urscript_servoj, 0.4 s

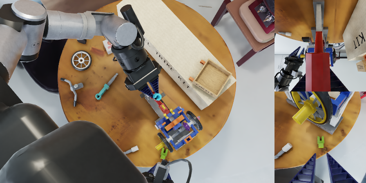R joints 2 -36 63 -83 53 23 -6, 186 -135 48, 57 33 -75, 50 -87 0, 28. L joints -40 39 -57 -63 109 50 6, 326 56 166, -7 -66 -75, 100 -10 0, 13. Camera 166 -33 1312, 11 12 -99, 74 -67 0
servoj([0.0279, -0.6299, 1.0961, -1.4551, 0.9264, 0.3963, -0.1074]) # right
rq_move(186) # right
servoj([-0.6975, 0.6757, -1.0023, -1.0984, 1.9077, 0.8776, 0.1027]) # left
rq_move(223) # left

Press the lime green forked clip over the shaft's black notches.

servoj([-0.0089, -0.5477, 1.0648, -1.3134, 0.9945, 0.3300, -0.0566]) # right
rq_move(197) # right
rq_move(255) # left
